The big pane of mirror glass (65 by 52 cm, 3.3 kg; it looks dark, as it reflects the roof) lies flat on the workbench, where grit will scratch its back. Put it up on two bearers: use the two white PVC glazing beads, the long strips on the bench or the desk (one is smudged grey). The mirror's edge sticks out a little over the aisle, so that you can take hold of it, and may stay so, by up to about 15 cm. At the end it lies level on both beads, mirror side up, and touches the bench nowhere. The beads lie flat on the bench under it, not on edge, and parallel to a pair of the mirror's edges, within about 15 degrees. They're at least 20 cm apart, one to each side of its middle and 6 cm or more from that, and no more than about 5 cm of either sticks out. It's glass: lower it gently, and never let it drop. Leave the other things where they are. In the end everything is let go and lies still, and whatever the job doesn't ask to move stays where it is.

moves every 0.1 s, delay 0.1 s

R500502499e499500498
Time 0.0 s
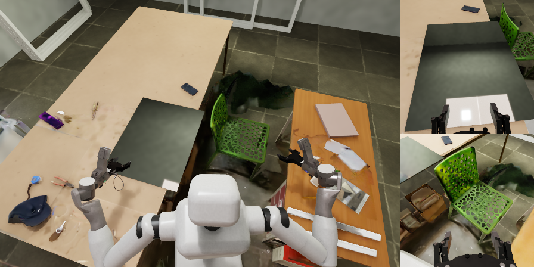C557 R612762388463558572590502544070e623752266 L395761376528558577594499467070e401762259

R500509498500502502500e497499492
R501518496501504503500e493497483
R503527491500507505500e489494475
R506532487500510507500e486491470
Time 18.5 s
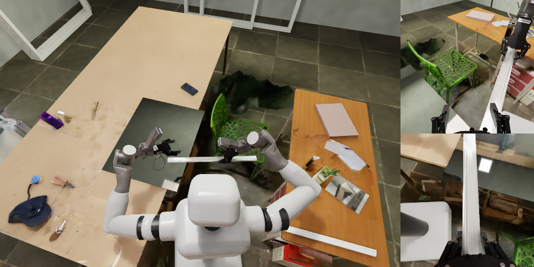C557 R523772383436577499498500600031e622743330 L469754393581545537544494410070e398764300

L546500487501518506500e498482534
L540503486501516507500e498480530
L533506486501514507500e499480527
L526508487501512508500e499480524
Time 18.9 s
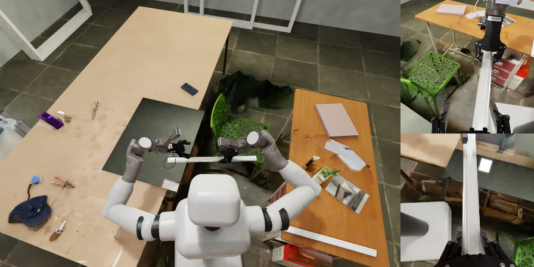C557 R523772383436577499498500600031e622743330 L488755388584552517522498402070e397757313

L520509489501511508500e499481521
L515508490501509507500e499482518
L511508492500507506500e499484514
L507507494500506505500e499487511
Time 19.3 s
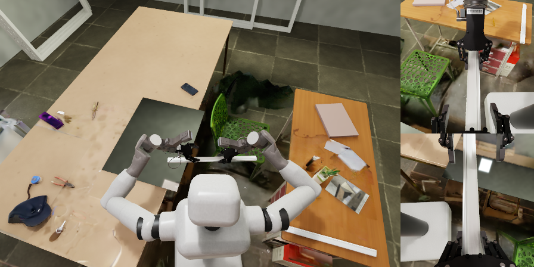C557 R523772383436577499498500600031e622743330 L496759384580560506507500400070e397750320

L504506496500504504500e500490508
L502503497500502503500e500494505
Le500497502
hold
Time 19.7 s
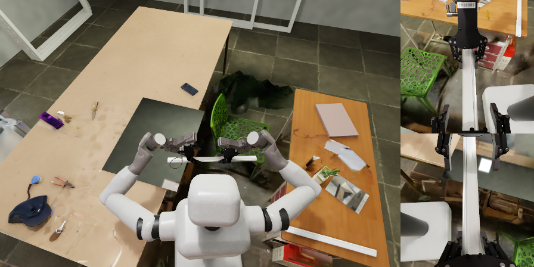C557 R523772383436577499498500600031e622743330 L498761382577564502503500400070e397747323

hold
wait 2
L503505500500500500493
L506508500500500500493
L507510500500500500495
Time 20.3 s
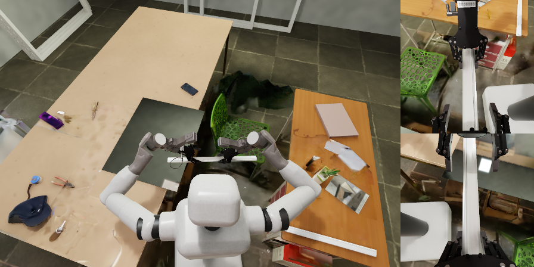C557 R523772383436577499498500600031e622743330 L498762383577564502503500400067e397747323

L506509500e498494501
L506509500e496492501
L503508501
L504506501
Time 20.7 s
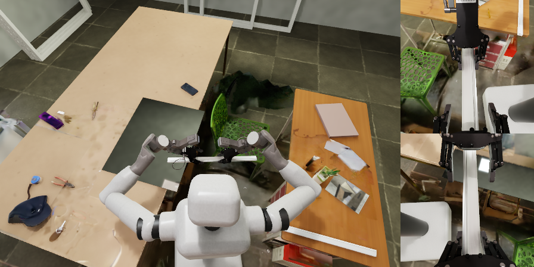C557 R523772383436577499498500600031e622743330 L501765382577564502503500400064e397746324

L504505501
L504505501
L503506501e499496502
L503505501e498495502
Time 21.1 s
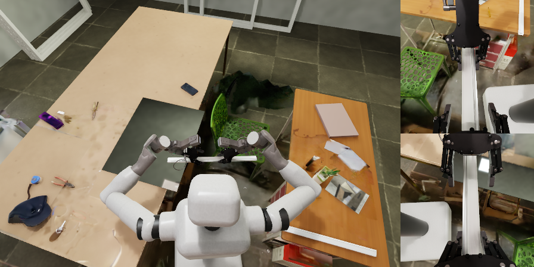C557 R523772383436577499498500600031e622743330 L502767382577564502503500400064e397746324

L502504501
L502503501
L503504501
L503504501
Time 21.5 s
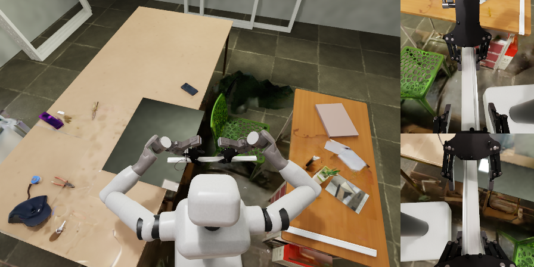C557 R523772383436577499498500600031e622743330 L503768383576564502503500400064e397745324

L503504500
L501504501500501500492
L501505501500501500492
L500505500500500500494
